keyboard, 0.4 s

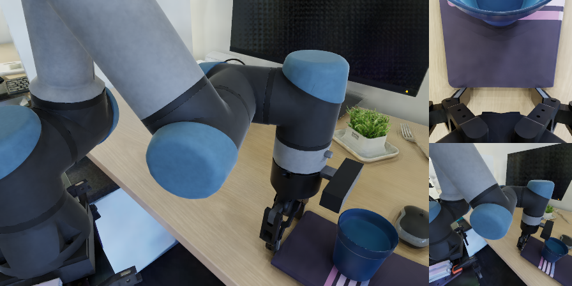R 118 396 327, -1 100 0, -63 0 -78, 85. Camera 407, -1 54 84, 100 2 0

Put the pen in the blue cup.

> a6 r33 w8 q1 x1
